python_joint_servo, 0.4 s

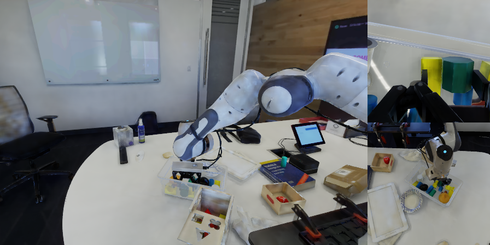R joints 37 66 -7 -79 15 140 44, 574 357 38, -11 1 -99, 40 91 -3, 61. Camera -149 614 669, 89 -29 -34, -30 -95 2
arm.servo_j([0.642, 1.148, -0.127, -1.387, 0.269, 2.436, 0.766])
arm.gripper.move(0.061)

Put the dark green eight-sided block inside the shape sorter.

arm.servo_j([0.650, 1.129, -0.128, -1.422, 0.267, 2.466, 0.765])
arm.gripper.move(0.060)
